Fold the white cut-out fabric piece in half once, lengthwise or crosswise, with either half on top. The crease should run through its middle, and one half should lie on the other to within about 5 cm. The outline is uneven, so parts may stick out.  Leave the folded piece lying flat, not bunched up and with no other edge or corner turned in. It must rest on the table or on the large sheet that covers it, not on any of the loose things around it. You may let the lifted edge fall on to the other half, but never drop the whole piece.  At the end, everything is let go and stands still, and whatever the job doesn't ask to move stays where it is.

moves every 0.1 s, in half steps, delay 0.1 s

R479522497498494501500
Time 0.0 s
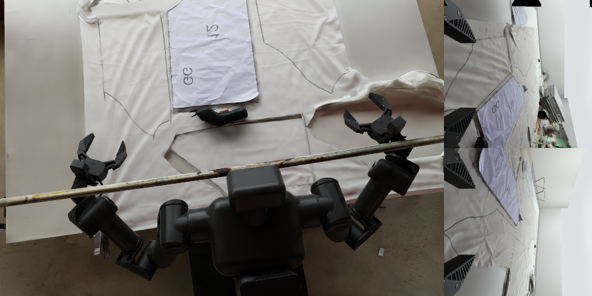C576 R619814376449527581584498554108e614838259 L399819340521529593597503477108e439840230

R456542494494488501500
R466538495494490501500
R466534495497490499494
R453544492496488498494e503490467
R447550491494486499494e507486465
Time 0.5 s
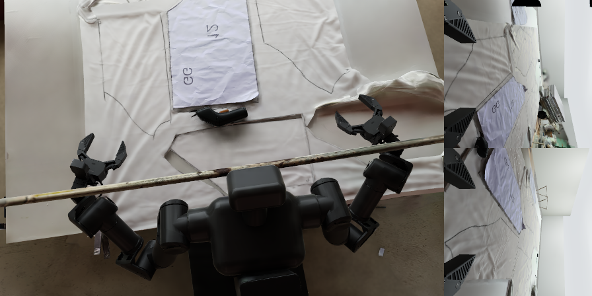C576 R610821376442529576579499561106e613838256 L399819340521529593597503477108e439840230

R445548487494484499491
R440542488494484499493
R438538487494484499500
R435532486496484498492e518484479
R429528485496482498494e526480481
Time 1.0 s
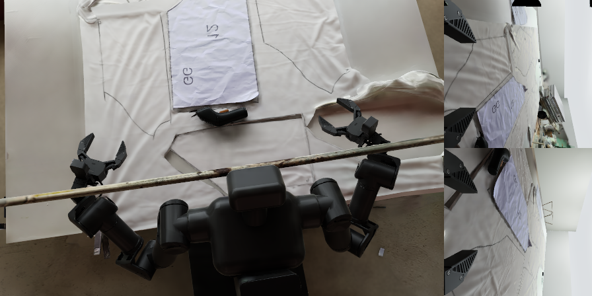C576 R596832373433532567571500571096e614836250 L399819340521529593597503477108e439840230

R433528483495482496495
R433524483497482495491
R430522482498482497492
R430520482498482497494
R430518482498482497490e524486501
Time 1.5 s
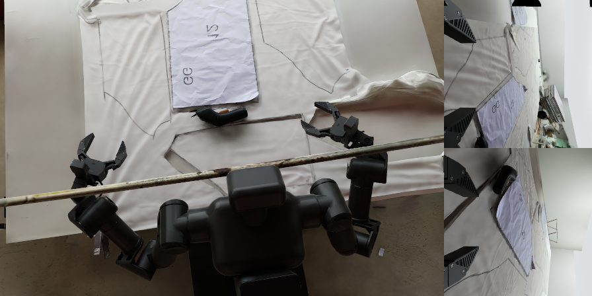C576 R579838369425536555559500581086e617833249 L399819340521529593597503477108e439840230

R429516481498482497492e526486505
R431518477497482495494
R430514478498484497490
R428512479498484497492
R429510481498484497494
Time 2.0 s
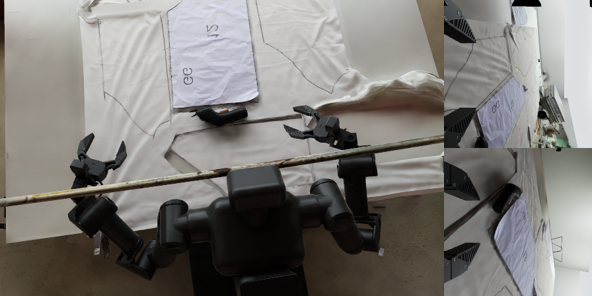C576 R562842364419540543547500588075e621832251 L399819340521529593597503477108e439840230

R430508482499484498491
R427508482501484497492
R430508482500484496494
R429504481498484497490
R427504482501486497492
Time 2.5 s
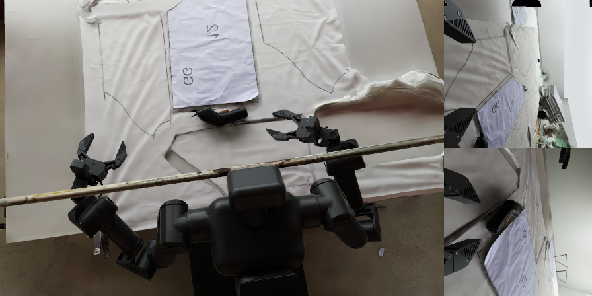C576 R544845360415543531535500594064e623832257 L399819340521529593597503477108e439840230

R429502481501486497494
R430504478499486498491
R428502479501486497492
R429502481501486497494
R429500481501486497491
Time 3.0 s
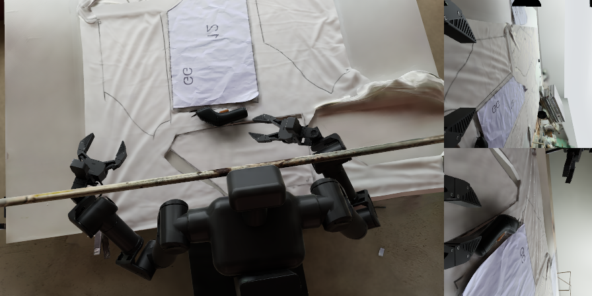C576 R527847355414546521524501597052e622835266 L399819340521529593597503477108e439840230

R428502479501488497492
R431502479501488497494
R431500479501486497492
R427502482501488497494
R428502483501488497500
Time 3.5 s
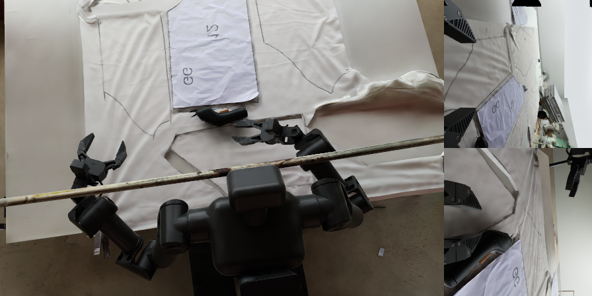C576 R510849350413549512514500599042e618837278 L399819340521529593597503477108e439840230

R429500481501488497495
R428500483500488496500
R427500482500488496500
R428500483502488496495
R427502482501488497500
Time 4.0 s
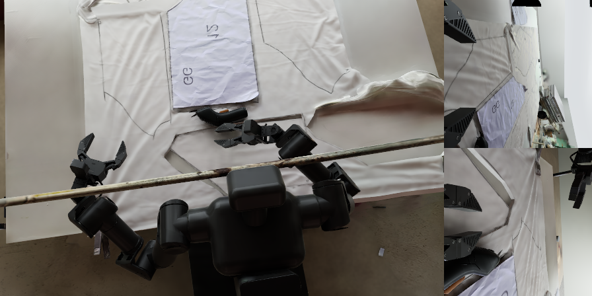C576 R492850345415552503504500600036e608840290 L399819340521529593597503477108e439840230

R430502482500490496500
R428500483501490494500
R427500484502488496500
R434500485501488497500
R459500490501494497500
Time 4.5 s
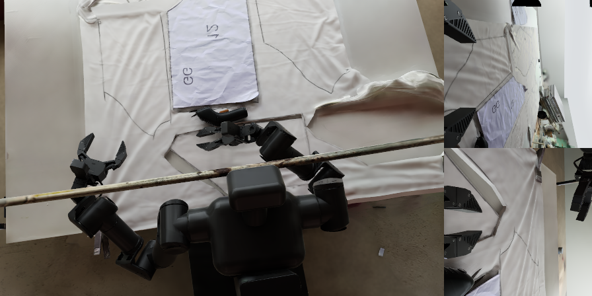C576 R475851341417556495494500600033e595840301 L399819340521529593597503477108e439840230

R467500492501496497500
R465502493501494497500
R465500493501494497500
R472498494
R478498495502496499500e490488522
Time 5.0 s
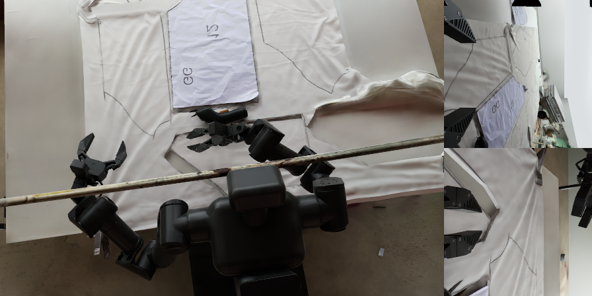C576 R467852339419558492490500600033e588838306 L399819340521529593597503477108e439840230

R482500497e497488525
R488500500
R490502499
R489502497499498498500
R487500498
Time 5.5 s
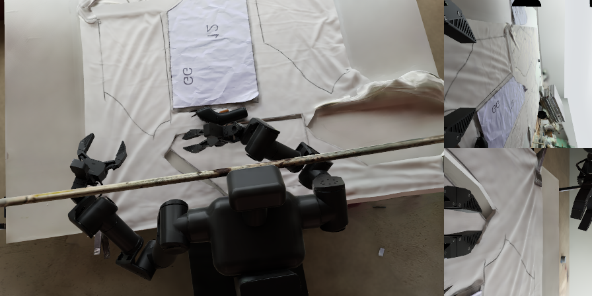C576 R463852338419558491488500599033e586837309 L399819340521529593597503477108e439840230

R486498497
R491498496e502490518
R497500499e506490517
R503502505
hold
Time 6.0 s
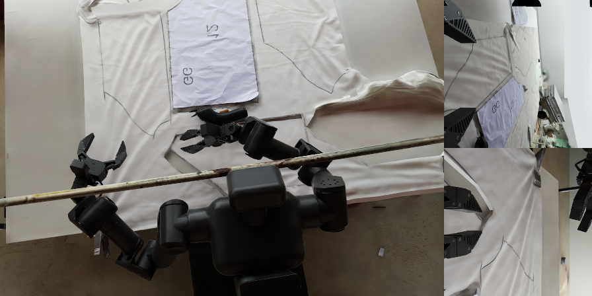C576 R461851337419558490488500599033e585836312 L399819340521529593597503477108e439840230

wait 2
R478506502
R456512501
R446518496
R453522496e471492511
R465524496e482490513
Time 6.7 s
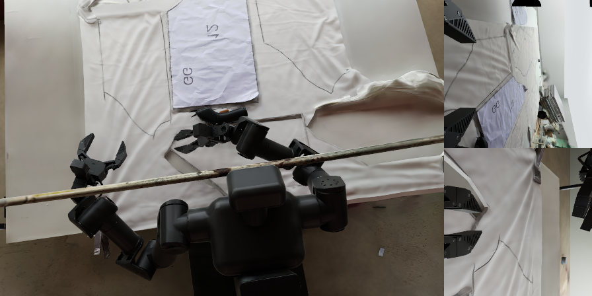C576 R453855338420559490488500599033e580835312 L399819340521529593597503477108e439840230

R481522500
R489522497
R492520498
R495518496
R495514496e505494511
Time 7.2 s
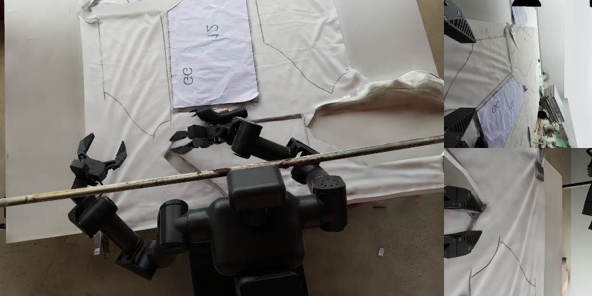C576 R449860338420559490488500599033e578834313 L399819340521529593597503477108e439840230

R497514495e507490515
R501514502
R501512502
R501512502
R501510502
